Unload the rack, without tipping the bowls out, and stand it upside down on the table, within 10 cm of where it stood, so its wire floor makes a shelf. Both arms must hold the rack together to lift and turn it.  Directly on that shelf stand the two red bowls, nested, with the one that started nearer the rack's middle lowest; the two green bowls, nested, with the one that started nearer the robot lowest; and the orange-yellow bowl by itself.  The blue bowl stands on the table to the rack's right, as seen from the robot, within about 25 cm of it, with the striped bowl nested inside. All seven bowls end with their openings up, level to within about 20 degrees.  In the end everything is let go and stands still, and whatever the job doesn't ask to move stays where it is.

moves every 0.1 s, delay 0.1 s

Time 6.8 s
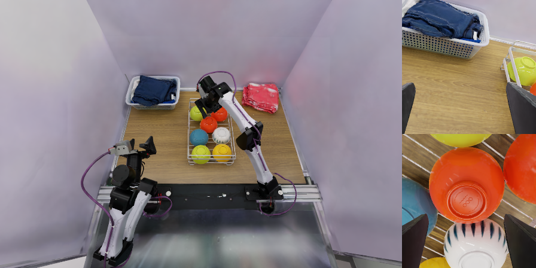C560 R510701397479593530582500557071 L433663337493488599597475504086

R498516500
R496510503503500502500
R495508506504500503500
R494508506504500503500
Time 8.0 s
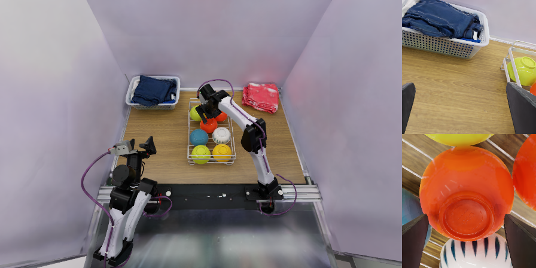C560 R510712396479593530582500557071 L433663337493488599597475504086

R498501502
R498499501
hold
hold
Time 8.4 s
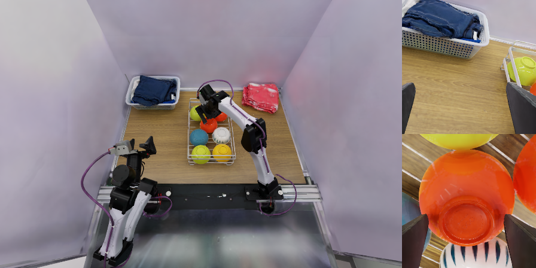C560 R510713396479593531582500557071 L433663337493488599597475504086

hold
R500499500501500501460 L500500500500500500471
R500499500501500500460 L500500500500500500471
R500500500500500500460 L500500500500500500479
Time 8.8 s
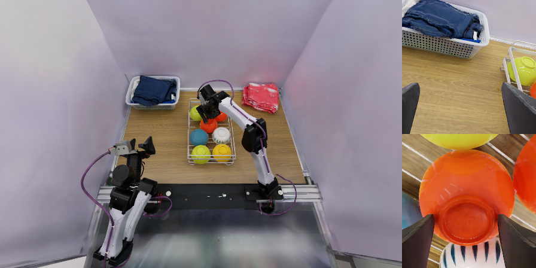C560 R510712396478592532582500557056 L433663337493488599597475504068

R500506500499500499460
R500507500499500499460
R500506500499500499460
R500505500
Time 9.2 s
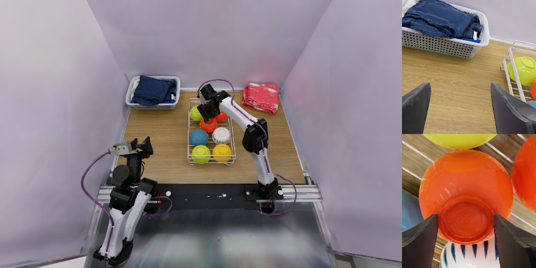C560 R510711396478592532582500557052 L433663337493488599597475504057

R499503501
R499499501
R499495501
R498488501 L501500501499501499500
R497482501 L502500501
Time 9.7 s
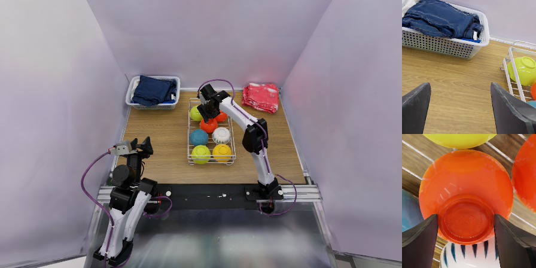C560 R510710396478592532582500557052 L433663337493488599597475504057

R498476500500500500490 L507500504497505496500
R499473499 L510500506495507494500
R501467496502500502490 L516500509492510491500
R503463495502501502490 L525497510490516488500
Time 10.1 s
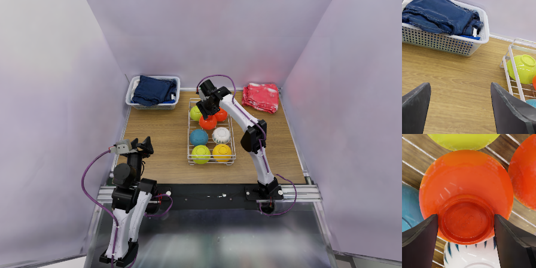C560 R508701398475590535582500557052 L432666339491494599596472507057

R507464491501502505490 L536492510491522485500
R507454490501503509490 L539490510491524483500
R508457490498506513490 L536491510490522482500
R509455487494508517490 L535490509490522481500
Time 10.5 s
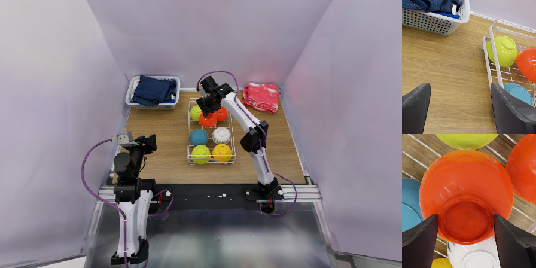C560 R508696396473590535582502557052 L439667343507505600592461495057

R512457488492511521490 L534488509490521481500
R515459489491513524490 L534487509490520481500
R515463487491514526490 L533486509491520482500
R511468486492513527490 L532485509491519482500
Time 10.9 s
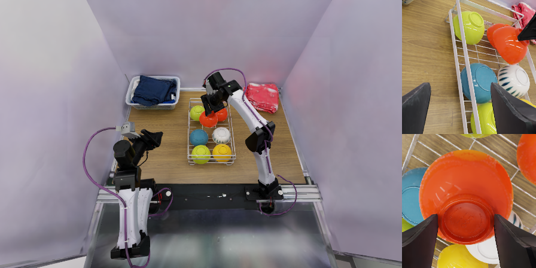C560 R513689392462588529586522547052 L448668347529519594580442487057

R505471488494512529490 L532483509492519482500
R502473490496511531490 L531480510493519482500
R501473492496511532490 L531478511494519482500
R501471493497511533490 L531477511494519482500
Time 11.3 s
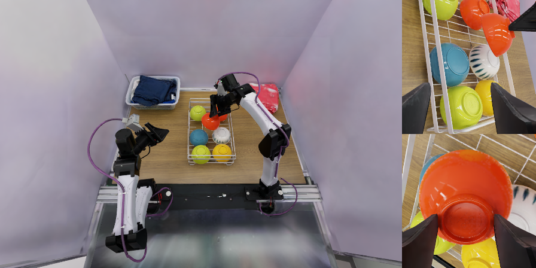C560 R517687386449582527584541535052 L455670351545526585568428486057

R500470494498511534490 L532477510495519482500
R500470493498510534490 L532476510495520482500
R499470492497509534490 L531475510496519482500
R498469493497508534490 L530474511495519482500
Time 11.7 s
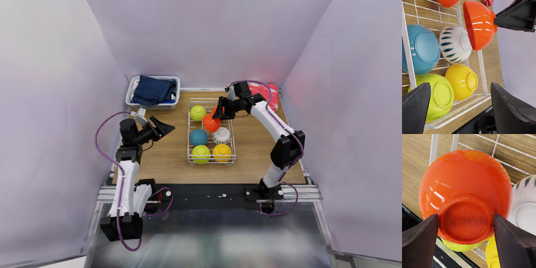C560 R521686382434569529575563521052 L463671355562528573552416488057

R498470491497507534490 L530474510496519482500
R499470490497507534490 L530475510495519482500
R499470489497506534490 L529474509496519482500
R499468489497505534490 L529474509496519482500
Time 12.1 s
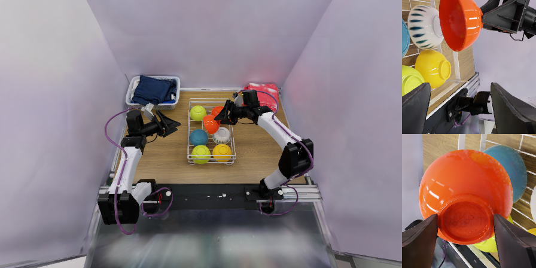C560 R522685377420550533555583507052 L472672360579525556533406494057

R499468489497504534490 L529474510496519482500
R499468489497504533490 L529474509495519482500
R499468490498503530490 L534473508497517483500
R500468491499502527490 L538472507498515485500
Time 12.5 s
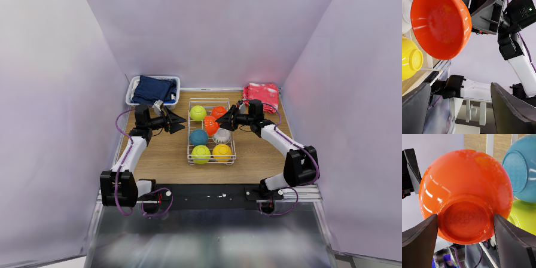C560 R523684373413532536534594497052 L479672364589518542519402502057

R500468495501501522490 L544471504502511489500
R502471497502501517490 L546471504504508491500
R502474499503500512490 L535473505505503494500
R503479499504500509490 L531476509506500496500
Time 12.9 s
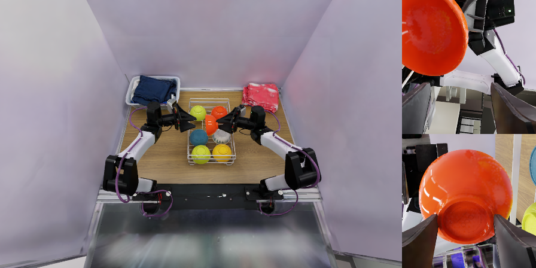C560 R522681370409518538517598493052 L493669364595511528510401506057

R503483500504500506490 L527479512505497497500
R504487500503500504490 L527481512505497498500
R504488500503500503490 L522484510505497498500
R504489500502499503490 L518485510505497498500
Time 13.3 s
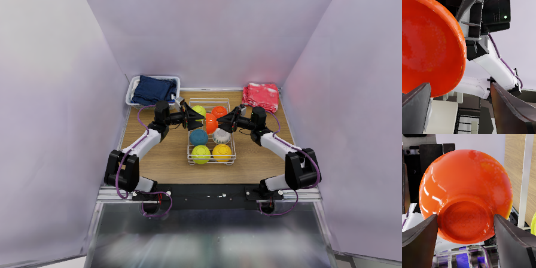C560 R522678370409514538512599494052 L503667364596510527509401506057

R503490500502499502490 L514485510505497498500
R502494500 L514484510505497498500
R500497500 L513484508506498498500
R500497501 L512484507506498498500
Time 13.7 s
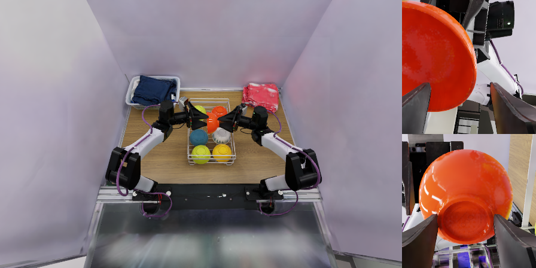C560 R523676370408512538511599495052 L506667365595510528509401506057

R500497501 L508484507506498498500
R500498502 L509484507505498498500
R500498502 L509484507505498497500
R500498502 L510484507505499497500
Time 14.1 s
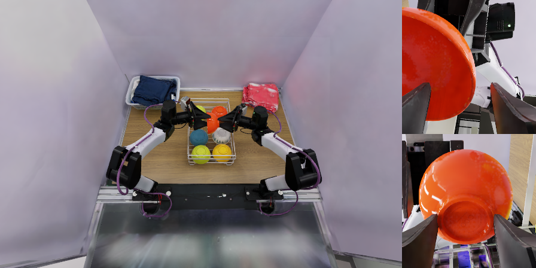C560 R523676370408511538510599495052 L509667366595510529509401506057

R500498502 L507485506505499498500
R500498502 L505484506505499498500
R500498502 L503483506506498498500
R500498502 L503485505505499498500
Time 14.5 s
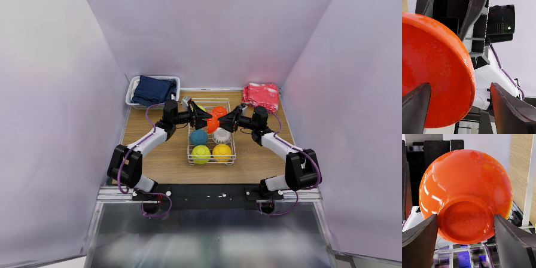C560 R523676370408511538510599495052 L510667366595510529509401506057

R500498501 L502486504505499498500
L502485504505499498500
L502487503505499498500
L501491502504499498500
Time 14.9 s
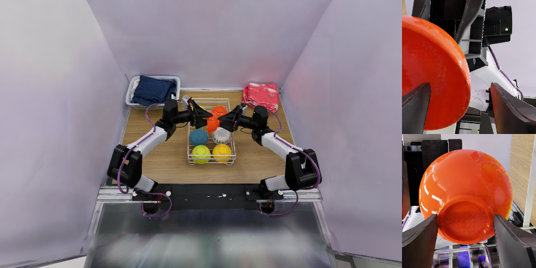C560 R523676370408511538510599496052 L511665367595509529508400504057

L501496501
hold
hold
hold
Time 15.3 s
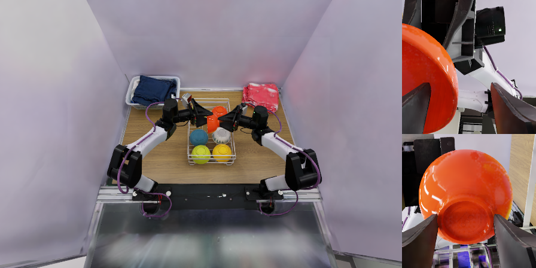C560 R523676370408511538510599496052 L511663367595506530507400501057

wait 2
L500502500
L500502500
L500502500
L500502500
L500502500
L498504502499501501460
L497505504499501501460
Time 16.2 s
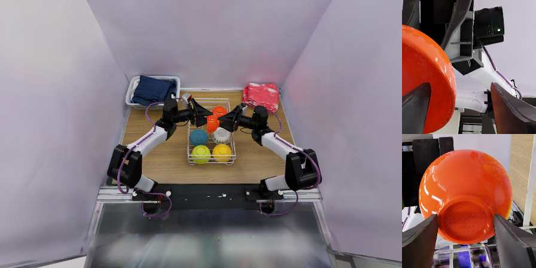C560 R523676370408511538510599495052 L511663368595506530506400501051

L496505506499500501460
L497503504500501500482
L496499503501501500489
L496498502501501500494
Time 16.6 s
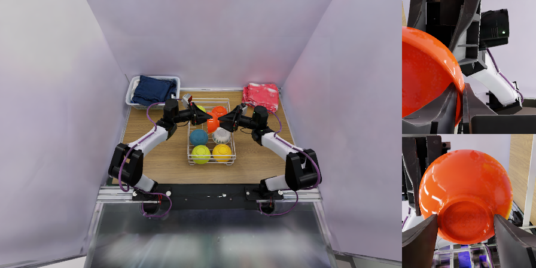C560 R523676370408512538511599495052 L511665368595508530507400503007

L496497502501501500494
L496497502501501500494
L496497502
L496497502
L496497501
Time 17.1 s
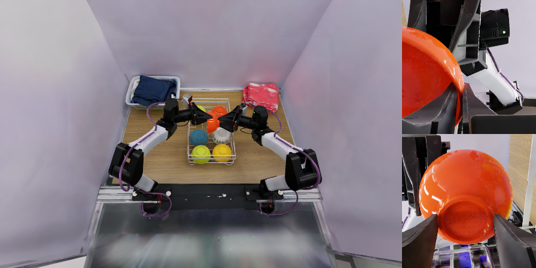C560 R523676370408512538511599495052 L511665369595508529507400502007

L496497501
L497497501
L497497501
L497498501
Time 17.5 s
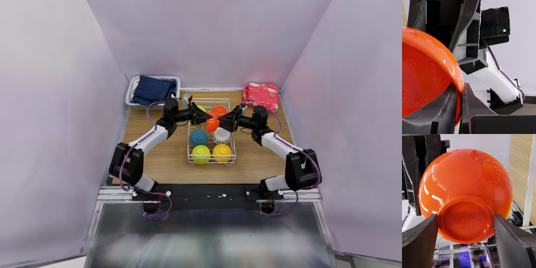C560 R523676370408512538511599495052 L511665368596508528508400501007

L498498502
L498498501
L498499502
L498499502
L498499501
L498499502
L498499501
L498499501
L498499501
L498499501
R501500501501501501519 L498499501
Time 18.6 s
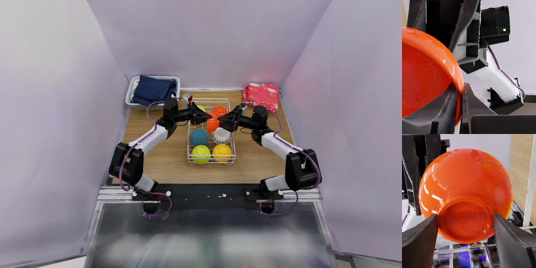C560 R522676370408512538511599495052 L511665368596508528508400501007

R501500501501501501519 L499499501
R501500501500501500518 L499499501
R499505499 L506498495
R498509499495500499500 L509498491
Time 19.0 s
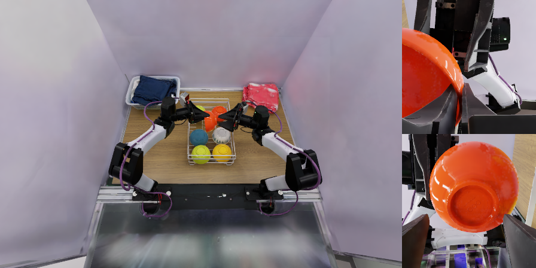C560 R523673371408508539509600500070 L508665371595508532507400503006

R499509499495500499500 L508498493
R499509499495500499500 L507498494
R499509499495500499500 L504498496
R499509499496500499500 L501498499
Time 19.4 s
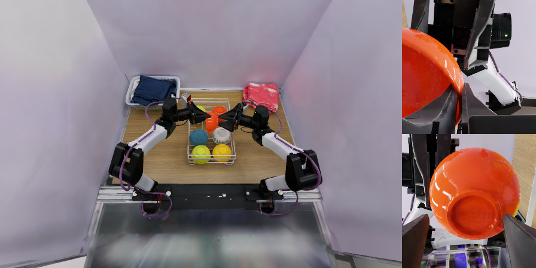C560 R523674371408509539509600500070 L510665369595508529507400503006

R500507499497500499500 L494498501
R501506500 L489498503
R505506501 L477500505502498501495
R507505502 L467502507502498503495
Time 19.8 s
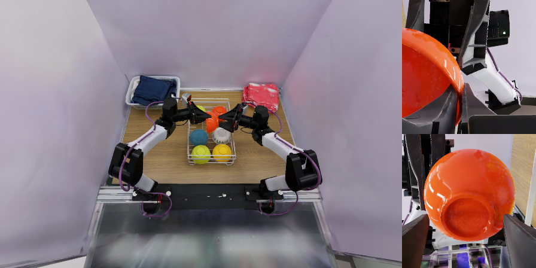C560 R523675370408510539510599497070 L509664369595507530507400502006

R511505505500500497500 L456506510504496508495
R514505507501500495500 L453511508505496513495
R514506511503499491500 L456516507506496518495
R512502515506498488500 L459516506507496522495
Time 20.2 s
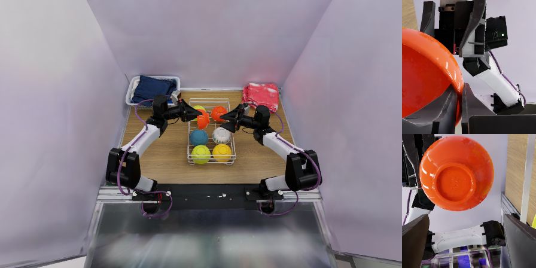C560 R526677372409514540512599494070 L497664373592512537513401499006

R509501519509497485500 L461519505506497525495
R507506520508497483500 L461524504505497527495
R506511521507497480500 L460529505504497529495
R505514522507498479500 L459532505503497530495
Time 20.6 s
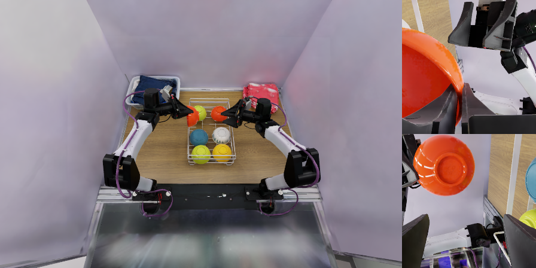C560 R528676377411522540525597501070 L486664376586527544534406490006

R505515524507499478500 L459534505502498530495
R505516524507499477500 L458536507500498530495
R503516523507498476500 L458540508498499531495
R503515523507498476500 L457541509497500531495
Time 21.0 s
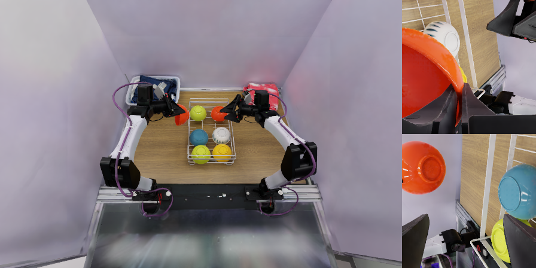C560 R529678385416536541542590506070 L476667378574544550558420485006

R502515521507497476500 L457540508496502531495
R502515521507496476500 L456538507496503531495
R503515521506496476500 L455538506495504531495
R503514521506496477500 L454538505495505530495
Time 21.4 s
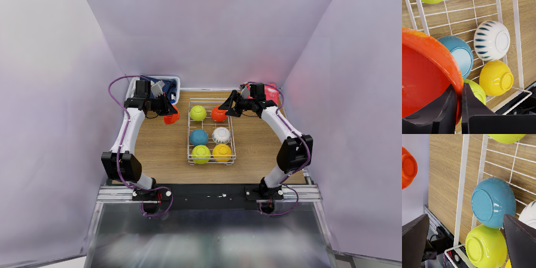C560 R529680392425551542560579512070 L465673382559562551578439484006

R503514520506496477500 L452537504494506530495
R503513520506496477500 L451536504493507530495
R503513521506495476500 L451534503493508530495
R503512521506495476500 L451534502492509529495
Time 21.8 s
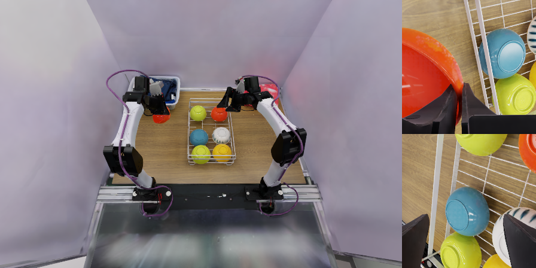C560 R528683399436564542576563519070 L453679385539578549592466480006

R504513521506495476500 L449534501491510529495
R504514519505495476500 L447532501490510529495
R505514519505494476500 L446532501489511528495
R505513519505494476500 L446531500488511528495
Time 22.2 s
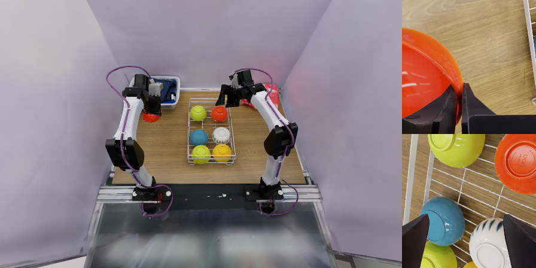C560 R528685405447573543585547525070 L442684387523587544596487474006

R505513519505494477500 L447533499488511526495
R506513518505494477500 L449535499487511525495
R506513517505495478500 L457543500488510520495
R506513515505495479500 L465550502489508516495
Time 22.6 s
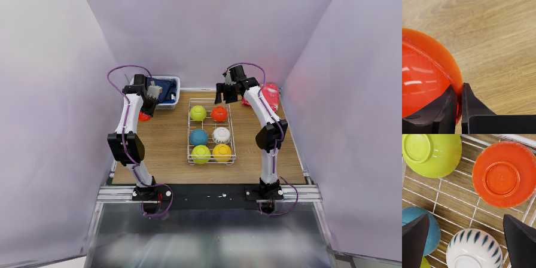C560 R527687412459579545591529531070 L430691389506592538593508465006

R506511510504496483500 L474546501491506511495
R506513508503496486500 L482552503492504507495
R505515508503496488500 L486555506494502504495
R503515510504496489500 L488559507495501503495
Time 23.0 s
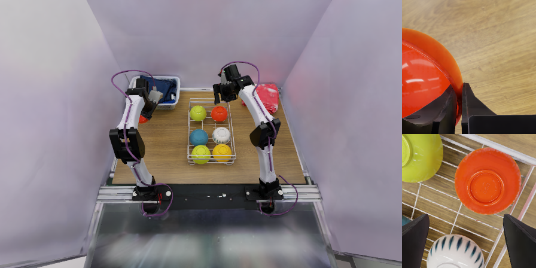C560 R528690414469583546592515535070 L425700390499594533590516459006

R501517511503497490500 L490560505495500502495
R499517511503497491500 L490554504496500502495
R499516511503497493500 L491547503496500501495
R500513510503498494500 L491540502497500501495
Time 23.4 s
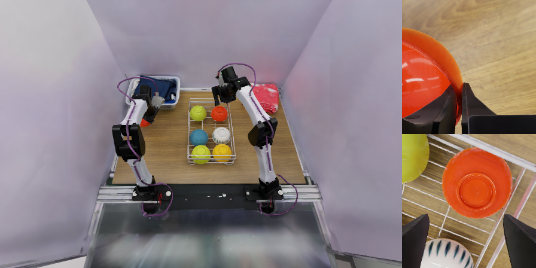C560 R528695416475585546592507538070 L424713392498595532589516458006

R499511509503498495500 L491537500496500501495
R498514509502498496500 L492535496495500501495
R497517508501498496500 L492533494494499501495
R497519508500498496500 L492532493494499501495
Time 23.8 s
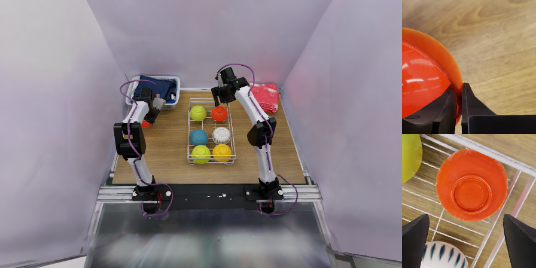C560 R529697416477586546592504538070 L424718395498594534589517458006

R498517507500498496500 L492529492494499501495
R498516506500498497500 L492528491494499501495
R498513506501499498500 L492526490493499501495
R498512505 L493526489493499501495
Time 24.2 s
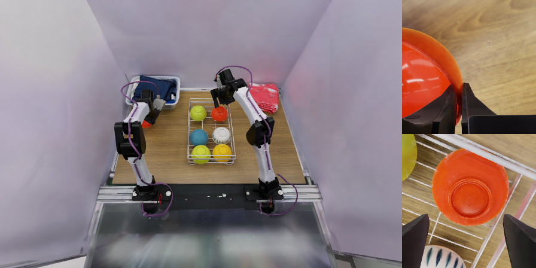C560 R529701417479587544592503539070 L424720395498594535589518458006

R498512505 L493525489493499500495
R498509504 L493524488493499500495
R498501505503499499500 L493523488493499500495
R498500505503499499500 L493523488492499500495
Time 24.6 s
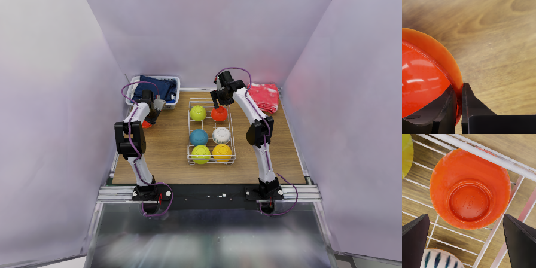C560 R529704417479588543592503539070 L424721396498593535589518459006

R498500504502499499500 L493522488492499500495
R498500504502499498500 L493522488492499500495
R498500504 L494520488493500500495
R498500504 L496513491495500500495
